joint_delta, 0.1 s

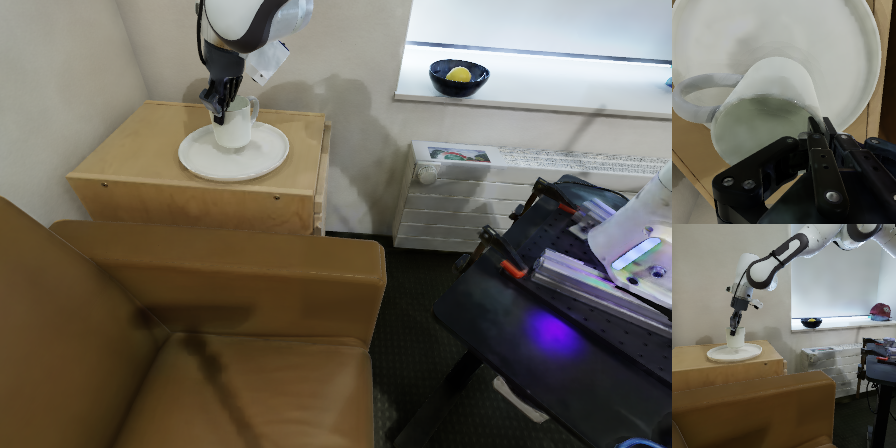R joints 29 55 -5 -74 8 144 -13, 738 356 313, 25 14 -96, -53 85 -2, 7. Camera 90 630 662, 50 -51 -70, -67 -74 6

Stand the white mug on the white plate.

R514530481532490486529493
